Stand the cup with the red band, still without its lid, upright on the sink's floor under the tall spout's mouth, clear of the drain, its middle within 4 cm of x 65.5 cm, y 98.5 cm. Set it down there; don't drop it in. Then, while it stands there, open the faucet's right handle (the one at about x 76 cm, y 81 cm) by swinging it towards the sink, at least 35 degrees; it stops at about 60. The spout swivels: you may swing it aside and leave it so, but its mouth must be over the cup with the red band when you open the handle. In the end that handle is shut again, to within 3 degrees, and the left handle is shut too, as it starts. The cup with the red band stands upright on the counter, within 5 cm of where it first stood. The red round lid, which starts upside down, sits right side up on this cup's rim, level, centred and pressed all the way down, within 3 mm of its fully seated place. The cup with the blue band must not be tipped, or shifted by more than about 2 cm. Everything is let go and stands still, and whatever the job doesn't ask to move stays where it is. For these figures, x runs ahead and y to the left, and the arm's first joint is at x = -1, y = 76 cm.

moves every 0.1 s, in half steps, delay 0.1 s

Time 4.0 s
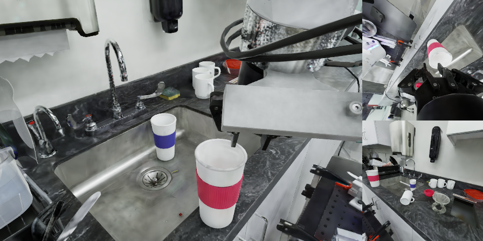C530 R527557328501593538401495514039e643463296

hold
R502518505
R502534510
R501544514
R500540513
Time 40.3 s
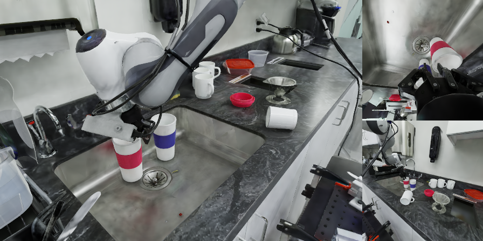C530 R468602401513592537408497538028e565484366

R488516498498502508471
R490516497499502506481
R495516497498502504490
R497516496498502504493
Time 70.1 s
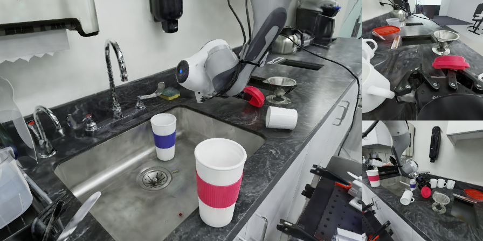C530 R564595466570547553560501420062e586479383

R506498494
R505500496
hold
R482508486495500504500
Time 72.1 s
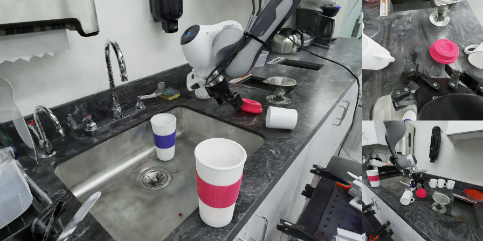C530 R548601446539588528559499420084e599468377

R496496473466498547500
R495496475468498548500
R495494479468498547500
R493492487479498536500
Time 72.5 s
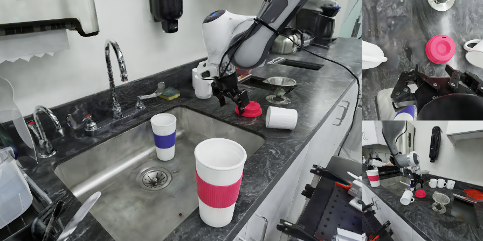C530 R549601442521597513560498420084e606464375

R491492491479500536500
R486492488477500540500
R486490493482500534500e523492492
R489490503490498524500e511494492
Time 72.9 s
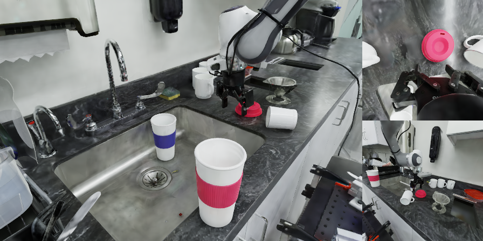C530 R549602438505600500560497420084e611463374

R488488510497498514500
R485488510502498510500
R486488513502500508500
R485488515502500508500
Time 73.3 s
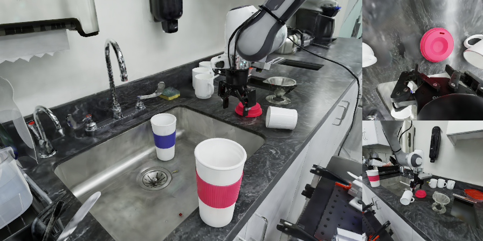C530 R549602438503600499560497420084e612463374

R491490513503500506500
R494494511
R497498505
hold
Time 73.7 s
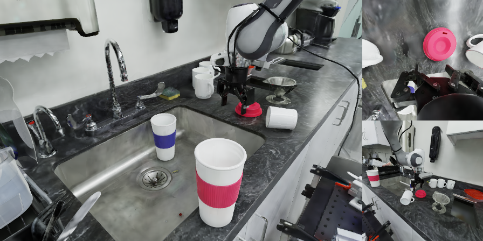C530 R548600440500600500560500420084e612462373

hold
hold
hold
R526504493
R549506488
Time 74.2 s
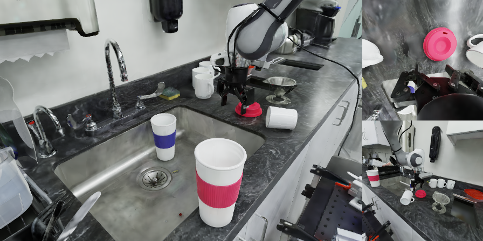C530 R548601439500600500560500420084e612462372

R549504490
R544500498
R534498509
R529496513
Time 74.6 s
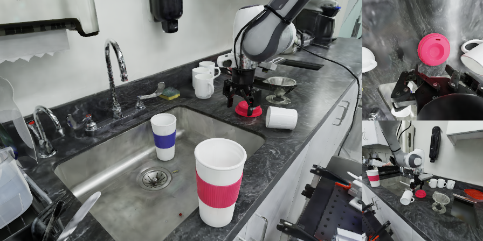C530 R555601439500600500560500420084e613461371

R527498517
R528498519
R528500519
R526500519
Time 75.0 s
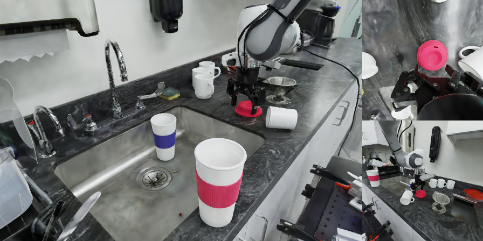C530 R558601441500600500560500420084e614461371

R522498518
R514498512
R511498513
R511498513
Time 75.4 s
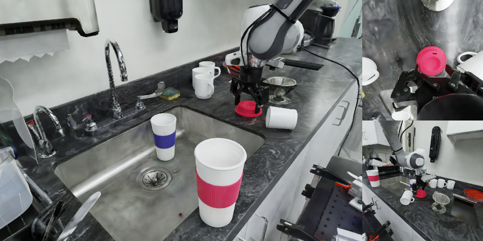C530 R561601443500600501560500420084e615461371

R515498515
R513498514
R511498513
R506498510
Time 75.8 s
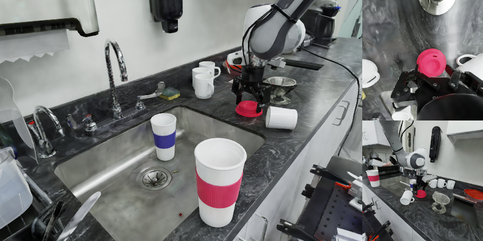C530 R563601444500600501560500420084e615461371

R502498508
R501498507
R501498507
R501498507497500501460
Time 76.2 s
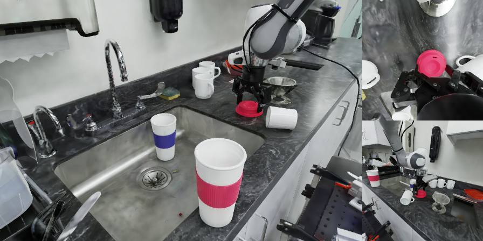C530 R563601444500600501560501420084e616461371

R498500504497500501460
R496500500497500501460
R496504498497500501460
R496504498497500501460
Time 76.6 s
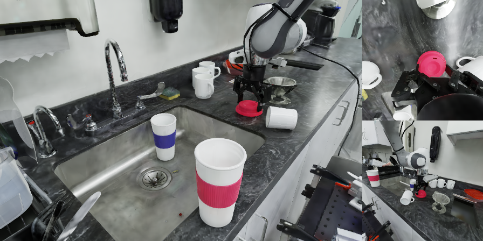C530 R564600445500600501560501420081e616461371

R496504498497500501460
R498504499
hold
hold
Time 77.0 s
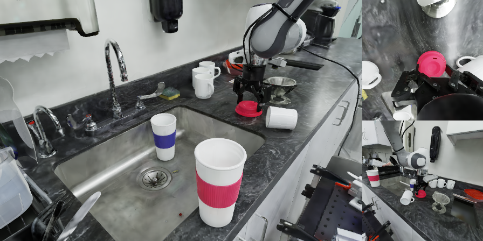C530 R563601445500600500560500420081e616461372

hold
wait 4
R487468482500506500490
R473432465500514500490
R462422444501520498490
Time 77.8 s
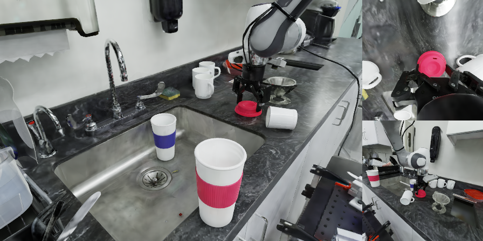C530 R561600443497600498558500418081e616460370

R463418433504524493490
R471428423506528489490
R488448433507526490490
R492456430507528490490
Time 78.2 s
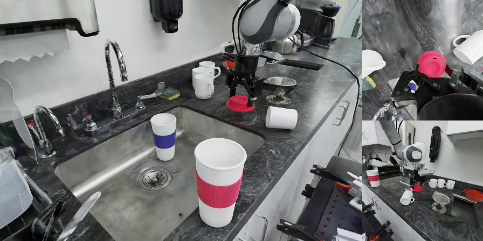C530 R551590435496600496550499413081e612456361

R492456426507530490490
R486454420507534490490
R493458433507528490490
R495456432510528490490
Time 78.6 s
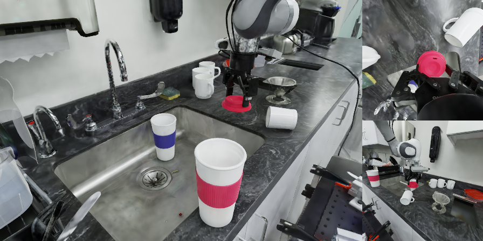C530 R545586425496600496539498408081e609454351

R495456429510530490490
R492454421509532491490
R498460436509528491490
R501458435510528490490
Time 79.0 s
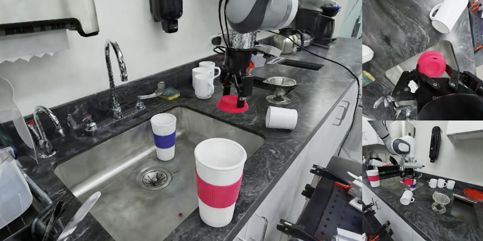C530 R540581414496600495529496404081e606453340

R500458432509532491490
R496458423509534491490
R501464437511528492490
R502462436511528492490
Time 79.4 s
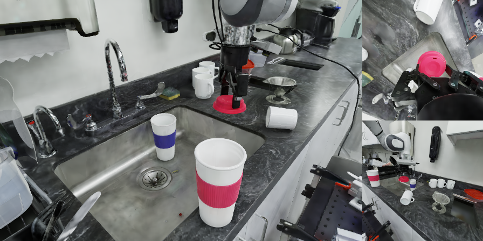C530 R534576402497600495516495401081e605453327

R502462433511530492490e516512393
R496460426511534492490e521514391
R501464439512530495490
R501462439512530495490
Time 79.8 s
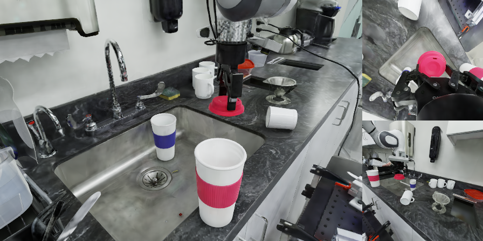C530 R530572391498600495505495400081e606454318

R501462437512532495490
R499460429509534496490
R503466443509530496490
R501466442512530495490
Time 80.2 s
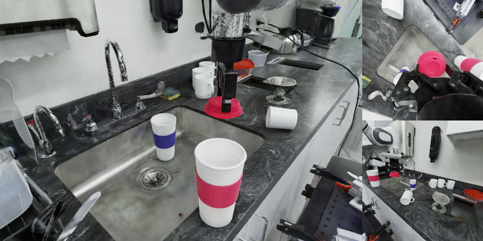C530 R526568381498600495495495400081e608455310

R499464438512532495490
R492462430511534497490
R496466444511530497490e529524432
R492464443511530497490e529524436
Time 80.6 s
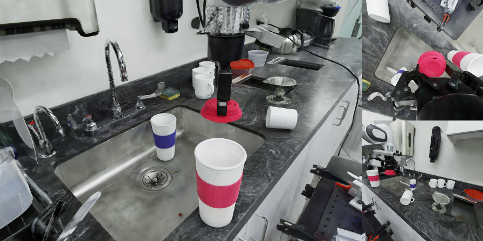C530 R523564371499600496484496401081e611458302

R489462440509532496490
R483460430508536498490
R488464446508530498490
R487464443510530498490
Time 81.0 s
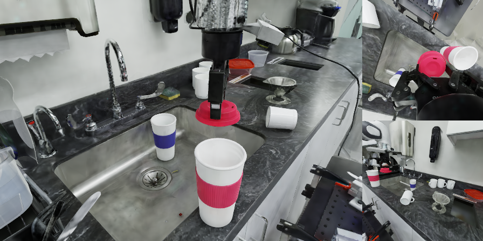C530 R519560360499600496473496404081e614460297

R486464441510532498490
R481462433510536498490
R487468448510532498490
R488468451510530498490e518522462
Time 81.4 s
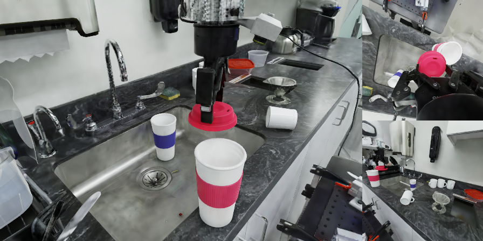C530 R515556349499600496462496407081e616462293

R489470456510530498490e515520467
R488472458508528498490
R490474463508526498490
R494478472508524498490
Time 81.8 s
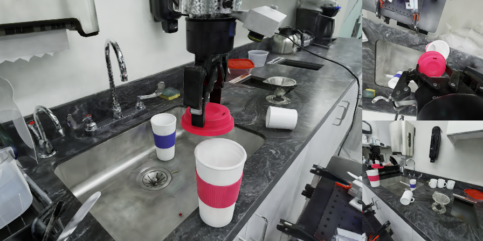C530 R511553341500600497454497411081e617463290

R497480480507522499490
R499484488507520499490
R507492495507516499490
R514498499510514498490
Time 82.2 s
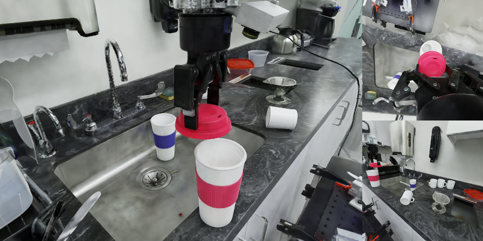C530 R510552336500600496450496413081e617464289

R520504501510512498490
R522506501510512498490
R523508503510512498490
R523508508509512500490
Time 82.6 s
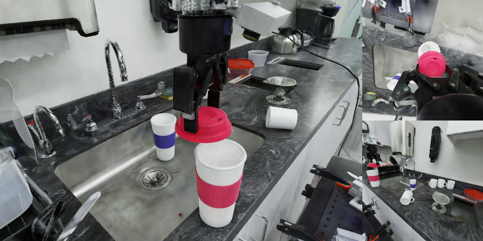C530 R510553335500600496450496413081e617464289

R521504511509512500490
R519502515509512500490
R517500516511512501490
R517500516511512501490
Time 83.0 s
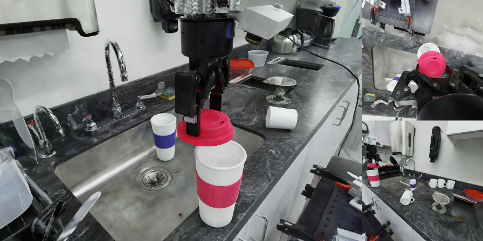C530 R511553334500600496450496414081e618464288

R517500516511512501490
R515498515509510500490
R510496510506506501490
R505496507
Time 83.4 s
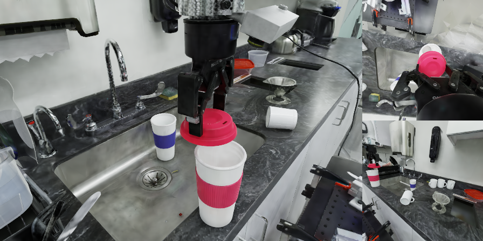C530 R513553336500600500446500416081e619466286

R503498504
hold
hold
R496500498
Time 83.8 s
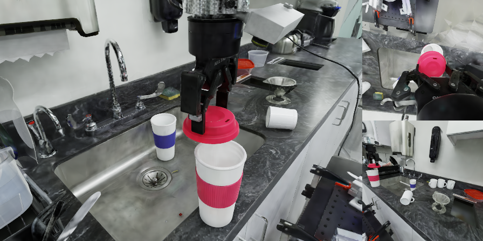C530 R513553336500600501445501416081e620467285

R495502497
R495502497
R495502497
R495502497
R495500497
R495500497
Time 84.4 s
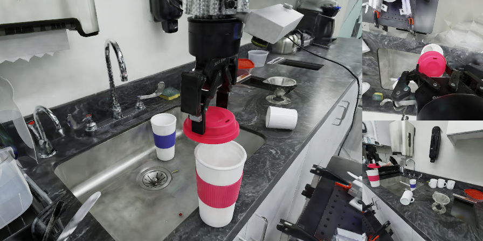C530 R513553336500600500445500416081e620466285

R494498499
R496496500
R496496500
hold
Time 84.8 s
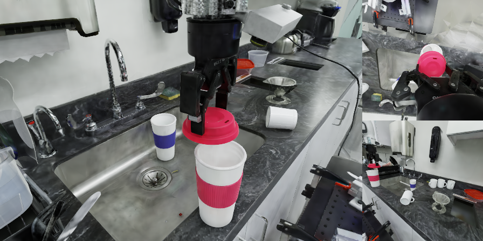C530 R513553336500600499445499416081e620466286

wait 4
R513502493
R525502482
R532504478
R537506477
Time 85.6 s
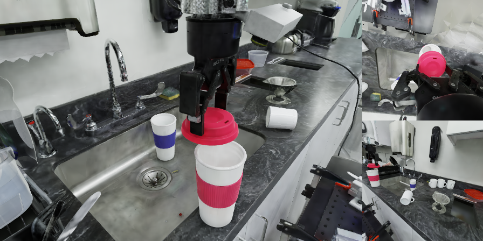C530 R513553334500600499447499415081e621466285

R535510485
R530516491
R524520497
R518522500
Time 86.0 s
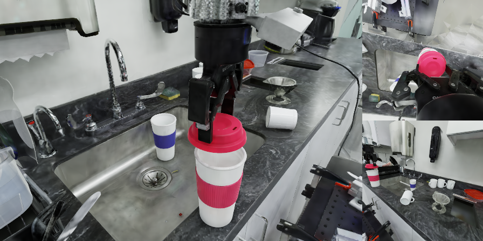C530 R516555332500600499447499415081e623467284

R514522503
R510524503
R508526502
R508522502
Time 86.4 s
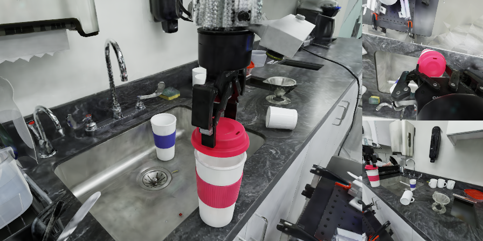C530 R517557332500600499447499415081e624467284

R508518502
R505512503
R505510503
R505508503
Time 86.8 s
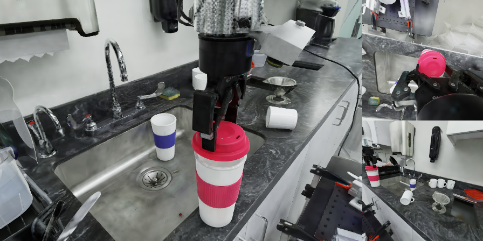C530 R517558332500600499446499416081e624467284

R505508503
R505506503
R505504503
hold
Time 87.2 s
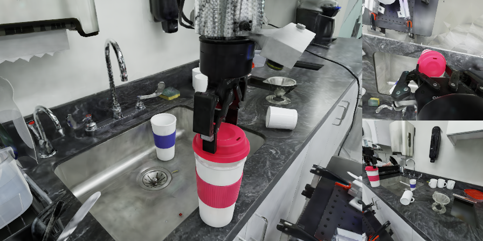C530 R517559332500600499446499416081e624467283

hold
hold
R500500500
R500504500
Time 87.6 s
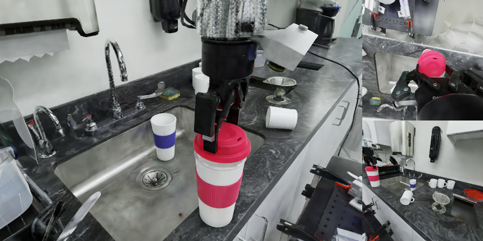C530 R518559332500600500445500416081e624468282

R501506498
R500506500
R500506500
R500506500
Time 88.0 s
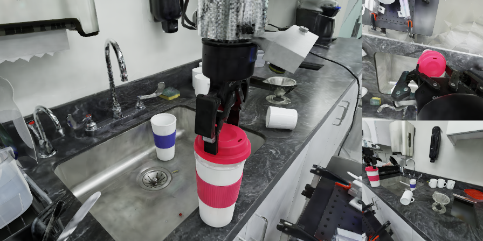C530 R518560332500600500445500416081e624469282

R498506499
R498506499
R498508499
R498508499
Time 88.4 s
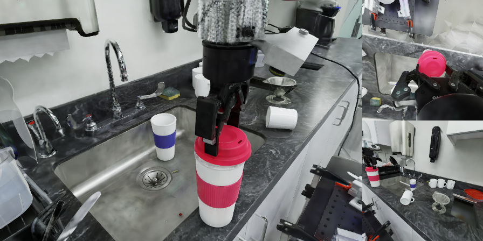C530 R518561332500600500445500416081e624469282

R498510499
R498512499
R498514499
R500516500
